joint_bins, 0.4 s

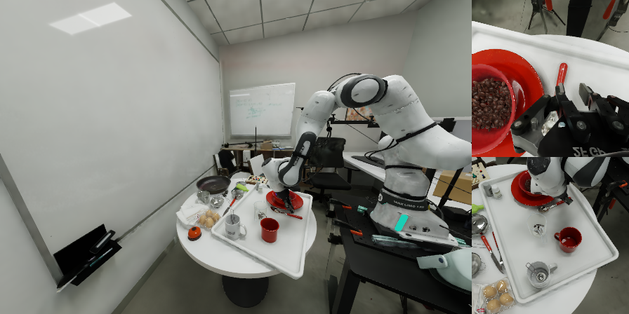R joints 19 34 -11 -127 -3 134 0, 409 21 69, -42 -20 -88, -24 96 -11, 31. Camera 356 768 585, 48 -84 -26, -87 -49 -3

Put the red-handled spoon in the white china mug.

116 131 132 122 142 140 122 91
